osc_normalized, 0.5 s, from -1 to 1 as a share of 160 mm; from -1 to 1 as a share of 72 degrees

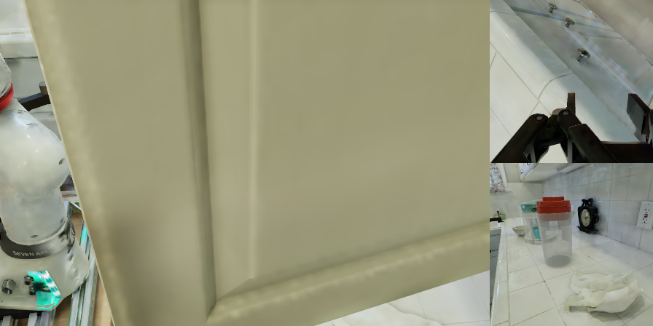R 275 148 26, 21 -49 -84, -50 69 -53, 55. Camera 285 -753 829, 10 75 -65, 99 -14 0

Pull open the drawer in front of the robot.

[-0.010, -0.270, -0.412, 0.035, -0.174, -0.167, -0.26]
